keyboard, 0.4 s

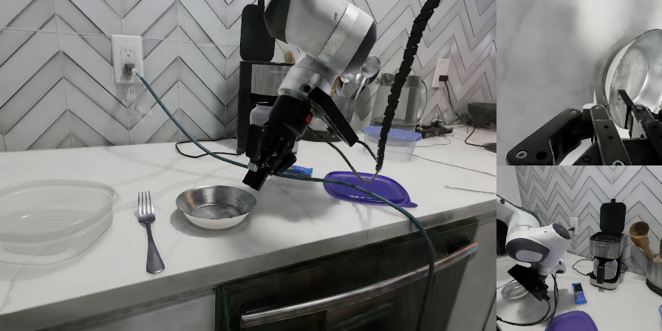R 21 207 541, -45 81 -37, -60 -58 -55, 18. Camera 254, 2 31 95, 100 -5 0

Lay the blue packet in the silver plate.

> d30 r44 w54 i12 q7 l3 z34
